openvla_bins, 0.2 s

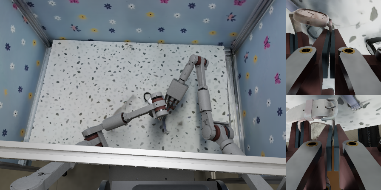R 112 100 1171, -40 85 33, 86 48 -18, 2. L 80 86 1179, 9 26 96, -78 -58 23, 2. Camera 1212, 0 -36 -93

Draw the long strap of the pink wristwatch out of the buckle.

128 129 128 128 130 134 0 129 129 128 127 127 123 0
